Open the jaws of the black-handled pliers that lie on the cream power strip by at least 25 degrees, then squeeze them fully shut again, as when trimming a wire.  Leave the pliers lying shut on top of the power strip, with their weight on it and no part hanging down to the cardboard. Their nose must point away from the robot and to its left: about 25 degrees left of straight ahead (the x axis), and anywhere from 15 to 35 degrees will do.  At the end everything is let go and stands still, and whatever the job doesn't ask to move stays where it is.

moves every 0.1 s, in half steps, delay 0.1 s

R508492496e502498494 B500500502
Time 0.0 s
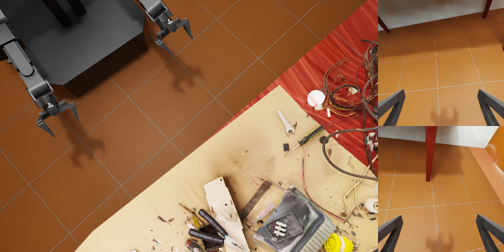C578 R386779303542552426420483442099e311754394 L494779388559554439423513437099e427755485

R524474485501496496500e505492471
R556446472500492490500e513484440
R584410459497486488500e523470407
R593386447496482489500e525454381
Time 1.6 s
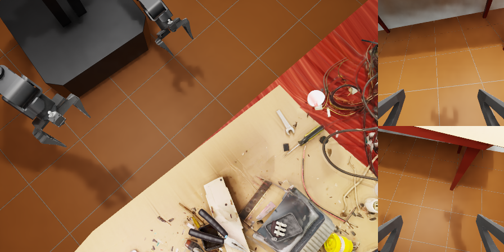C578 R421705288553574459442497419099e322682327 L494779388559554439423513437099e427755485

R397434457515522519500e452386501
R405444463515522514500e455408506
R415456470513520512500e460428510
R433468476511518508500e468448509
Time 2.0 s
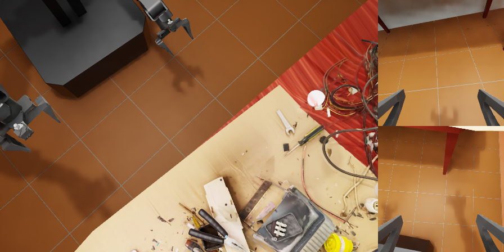C578 R405693283539585464433499426099e314661326 L494779388559554439423513437099e427755485

R455478480506512505500e477470507
R472490487503506502500e485488503
R480498490
R482500491
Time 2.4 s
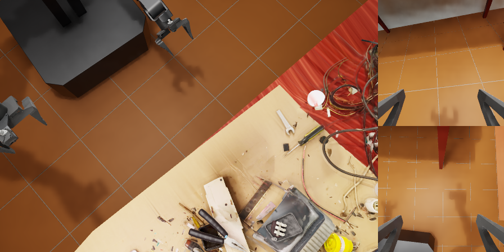C578 R400689281534587465430499429099e312655327 L494779388559554439423513437099e427755485

R483498489
R484500491
R484500491
R486498492
R491498496
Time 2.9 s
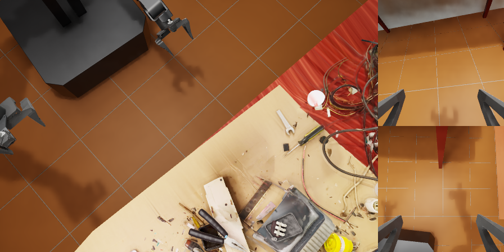C578 R398690281533587465429499430099e311655327 L494779388559554439423513437099e427755485

R498496499
hold
hold
hold
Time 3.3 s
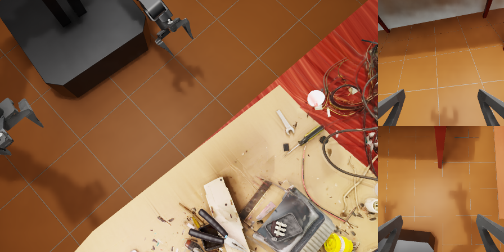C578 R398689280533587465428499430099e311655327 L494779388559554439423513437099e427755484

B505500502
B510499505
B515499507
B519499508
B520498508
B520498508
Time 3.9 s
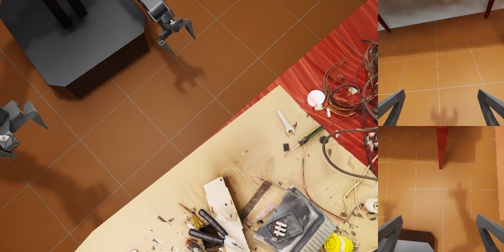C578 R402689278534588465429499429099e314655324 L497779388560554440424513436099e429755483

B520497508
B520497508
B520497508
B520497508
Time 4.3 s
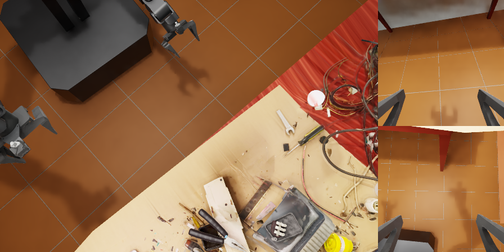C578 R408689275534588466430499428099e319655320 L501779386561554441425513435099e431755480

B520497508
B520497508
B521497508
B521497508
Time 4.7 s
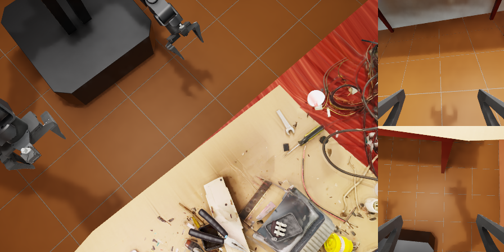C578 R414689272535588467432499427099e324655315 L505779384561554442426513434099e434755477

B521498508
B520498508
B520498508
B520497508
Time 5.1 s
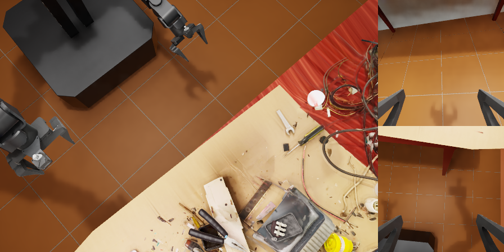C578 R420689269535588467433499426099e330655310 L510779382562554443427513433099e436755474

B520497508
B520497508
B520497508
B520497508
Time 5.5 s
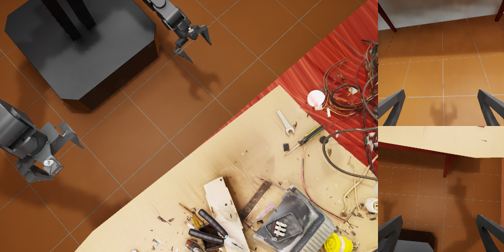C578 R426689266536588468434499425099e335655306 L514779381563554444428513431099e439755472

B520497509
B520497509
B520498508
B520498508
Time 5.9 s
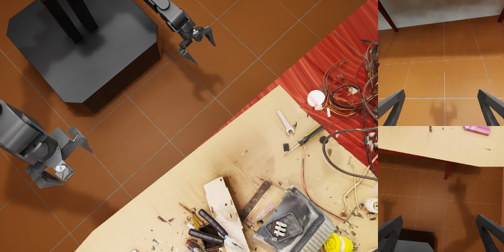C578 R432689263537588468435499424099e341655301 L518779380564554445430513430099e442755469

B521498508
B521498508
B521498508
B520498508
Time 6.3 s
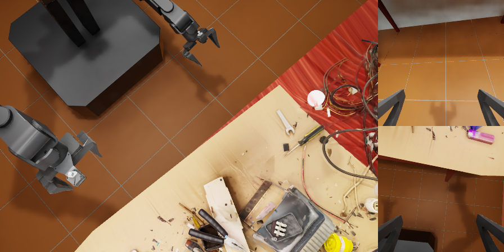C578 R438689260537588469437499423099e346655297 L522779378565554446431513429099e444755466

B520498508
B520498508
B520498508
B520499508
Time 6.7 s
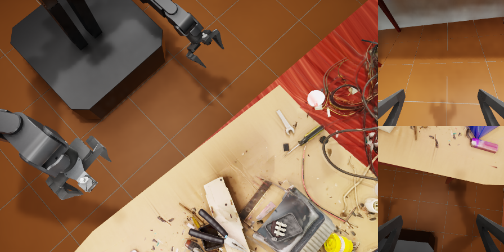C578 R444689257538588470438499422099e352655292 L526779376566554447432513428099e447755463

B520499508
B520499508
B521499508
B521499508
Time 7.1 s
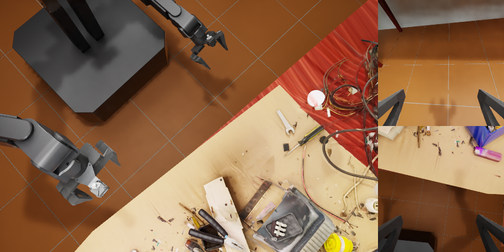C578 R450689254538588470439499421099e357655288 L530779375567554449433513427099e450755461

B521499508
B521500509
B520500509
B520500508
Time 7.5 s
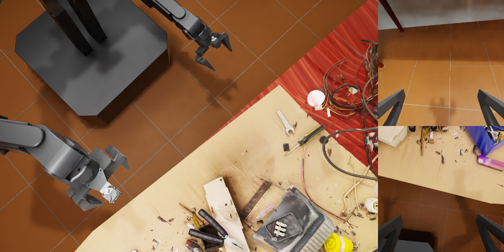C578 R457689252539588471441499420099e363655284 L535779374568554450434513426099e453755458

B520500508
B520499508
B521499508
B521499508
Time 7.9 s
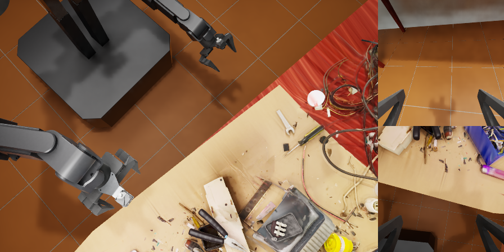C578 R463689249539588471442499419099e369655280 L539779373569554451436513425099e456755456

B521499508
B521500508
B520500508
B520500508
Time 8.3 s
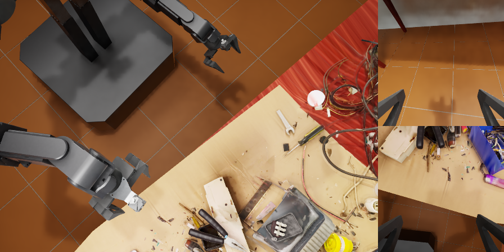C578 R470689247540588472443499418099e375655276 L544779372569554452437513423099e459755453

B520499508
B520499508
B521499508
B521499508
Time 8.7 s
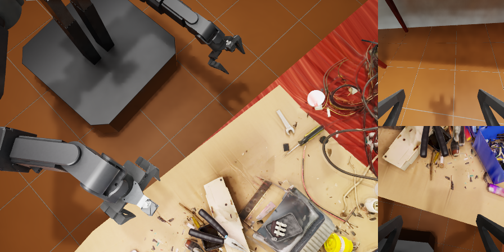C578 R476689245540588473445499417099e381655272 L548779371570554453438513422099e462755451

B521500508
B521500508
B521500509
B520500509
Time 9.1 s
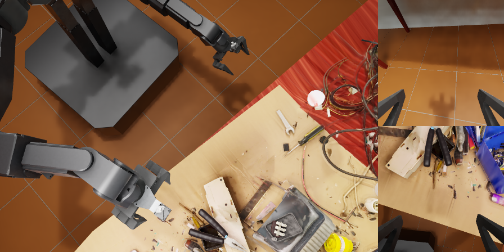C578 R483689243540588473446499416099e387655269 L552779370571554454440513421099e465755448

B520499509
B520499508
B520499508
B521499508
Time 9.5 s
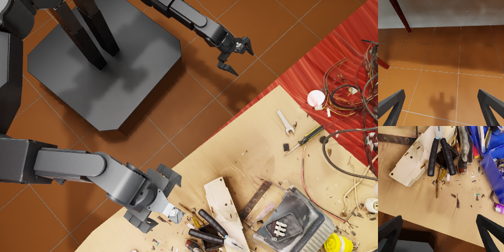C578 R489689241541588474448499415099e393655265 L557779369572554456441513420099e468755446

B521499508
B521499508
B521500508
B521500508
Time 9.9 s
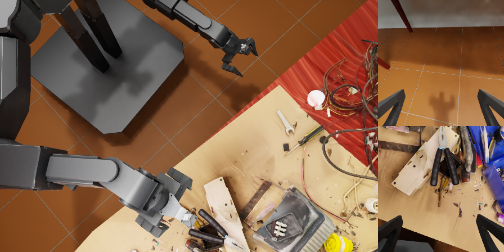C578 R496689239541588475449499414099e399655262 L561779368573554457442513419099e471755444

B521500508
B520499508
B520499508
B520499508
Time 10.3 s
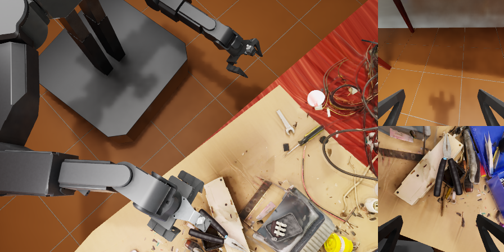C578 R502689237542588476450499413099e406655258 L566779368573554458444513418099e474755442

B520499508
B521500508
B521500508
B516500506
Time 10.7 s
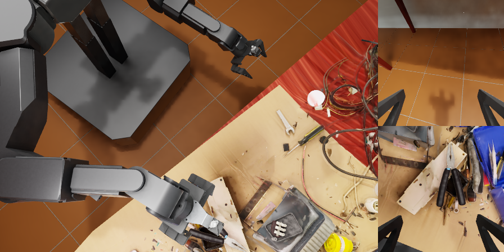C578 R509689236542588476452499412099e411655255 L570779367574554459445513418099e477755440

B511500504
B506500502
hold
hold
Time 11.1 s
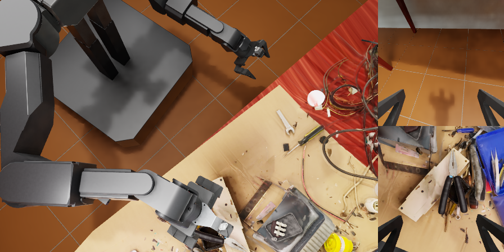C578 R513689234542588477453499412099e415655253 L573779367574554460446513417099e479755438

hold
hold
R514514478502500496479
R529528455507500493479
R525534448508504494490
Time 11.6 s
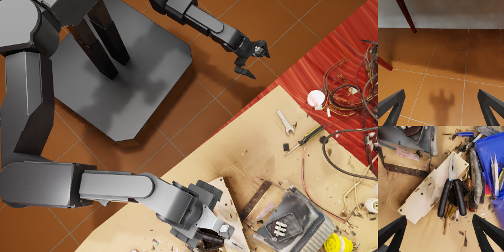C578 R514689232545586477454501411082e416655253 L573779366574554460446513417099e479755438

R527546459509504496500
R528544470508500494500
R524540471508502497500
R515536477506502498500
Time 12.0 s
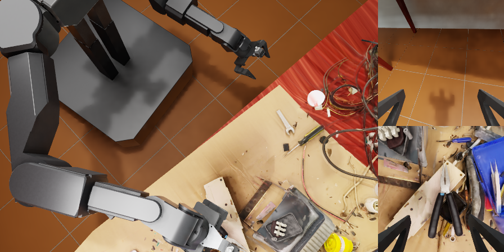C578 R519696223548585480453506412077e420659253 L573779366574554460446513417099e479755438

R514530485505500497500
R511530495508500497500
R510528497506500498500
R513524501
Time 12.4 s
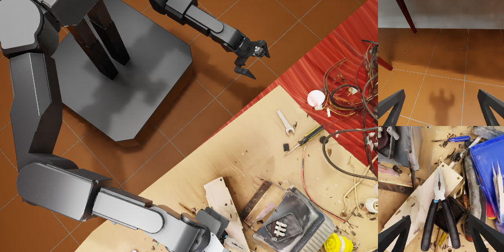C578 R520700219550585482453509412077e422661254 L573779366574554460446513417099e479755438

R511522502503498498500
R510524503505498497500
R508526501506500498500
R507522500
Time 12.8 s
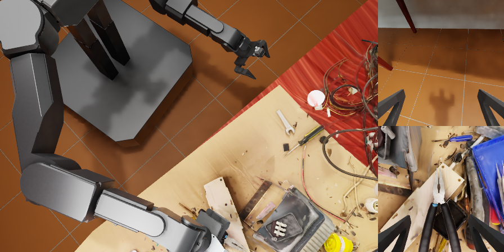C578 R521703218551584484454511412077e423662254 L573779367574554460446513417099e479755438

R509514506
R509510509
R507510510
R507510510
R507510510
R509510509
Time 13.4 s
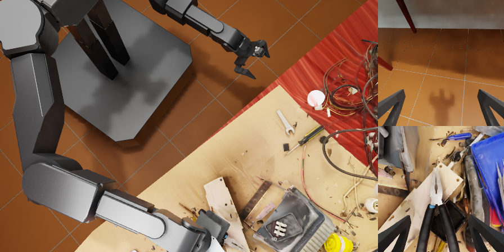C578 R521704218551584484453512412077e424663254 L573779367574554460446513417099e479755438

R506508508
R502502503
hold
hold
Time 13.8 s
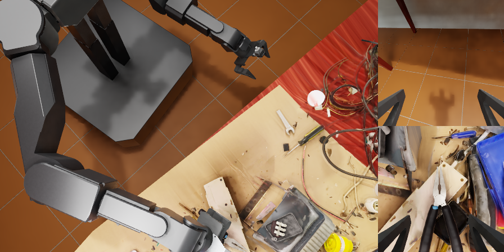C578 R522705219551584485454513412077e424664254 L573779367574554460446513417099e479755438

R501504502500500497500
R502510503501498494500
R502516506
R497518502503500498500
R497514500502500496500
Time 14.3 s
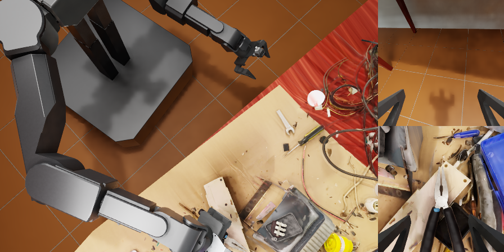C578 R523708219554583486455515412077e424665254 L573779367574554460446513417099e479755438

R496514498
R494514499
R494514499
R496514498
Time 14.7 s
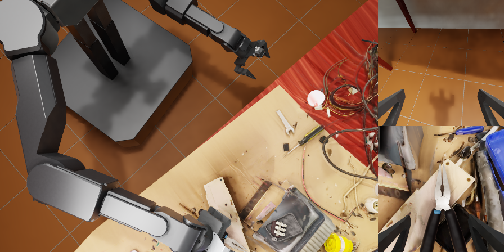C578 R524710220555582487455516412077e424667254 L573779367574554460446513417099e479755438

R494516499
R495516496
R495510496
R495504496
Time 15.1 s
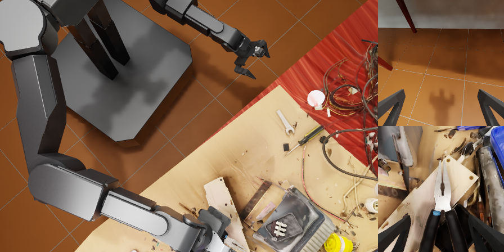C578 R524713220556582487455517412077e424668254 L573779367574554460446513417099e479755438

R495500496
R495500496
R495500496
R496500498
hold
R499500498499500498495
R499500498499500498495
R496502501500500500492
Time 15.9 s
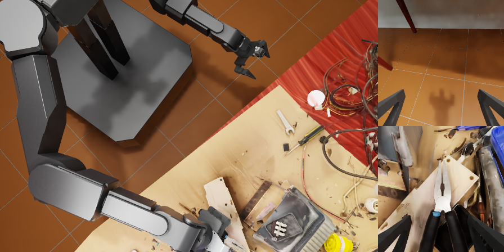C578 R524713220556582487455517412074e424668254 L573779367574554460446513417099e479755438

R496500501500500500492
R496500498500500500492
R498500497500500500492
R498500497500500500492
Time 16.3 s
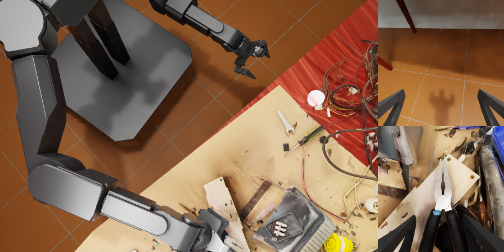C578 R524713220556582487456517412062e424669254 L573779367574554460446513417099e479755438

R499500498500500500492
R499500498500500500492
R500500500500500500492
R501500502500500500492
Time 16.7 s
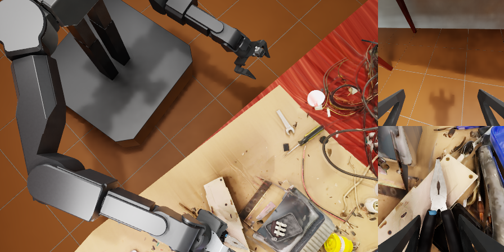C578 R523713220556582487456517412050e423669254 L573779367574554460446513417099e479755438

R500500500500500500495
R500500500500500500495
R500500500500500500506
hold
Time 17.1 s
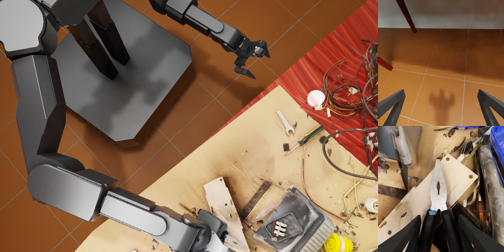C578 R523713220556582487456517412050e423668254 L573779367574554460446513417099e479755438

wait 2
R500478500
R500458500
R506458501500508503500
R514458500497516502500
R522462511496514505500
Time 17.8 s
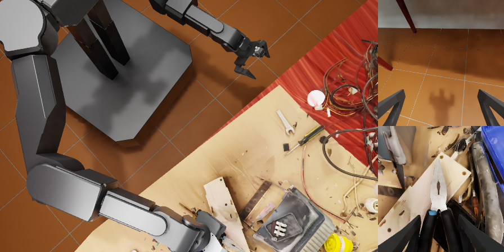C578 R521712218552584485450516415050e424667254 L573779367574554460446513417099e479755438

R527468518496512508500
R538472527494516509500
R542474524494524512500
R542476524495520511500
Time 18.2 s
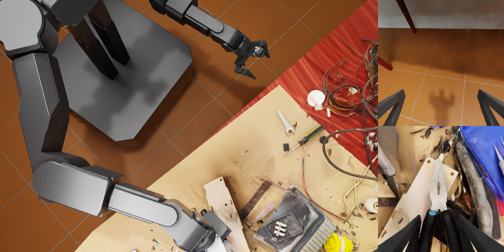C578 R522710218541588476434510425050e429665255 L573779366574554460446513417099e479755438

R541478520496516508500
R526478506495516506500
R516486498495510503500
R514490500
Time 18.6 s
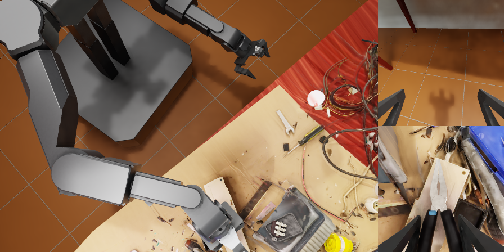C578 R527710222532590471426505433050e439663259 L573779367574554460446513417099e479755438

R510494500
R511494502
R510492503
R510490503
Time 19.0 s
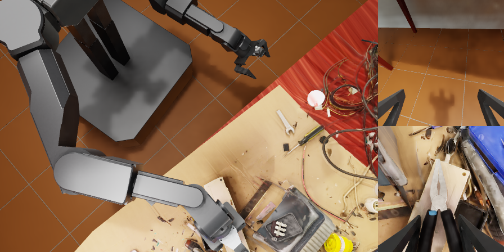C578 R528710222532590470425504434050e440662259 L573779367574554460446513417099e479755438

R511490505
R511490505
R511490505
R508494504
R507494503
R503494500
R502494499
